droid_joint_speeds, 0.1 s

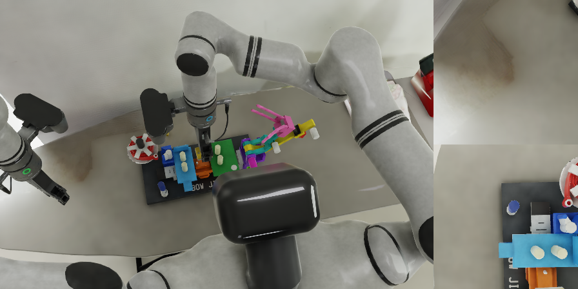R joints 105 97 -131 -54 94 95 -23, 318 38 136, -1 0 -100, 100 4 -1, 29. L joints -45 -32 133 97 72 77 -165, 278 363 133, 0 0 -100, -64 -77 0, 33. Camera -61 85 870, 47 -9 -88, -20 -98 0

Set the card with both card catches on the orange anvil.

[-0.06, 0.07, -0.05, 0.00, -0.05, -0.09, -0.02, 1.00, 0.00, 0.00, 0.00, 0.00, 0.00, 0.00, 0.00, 0.46]
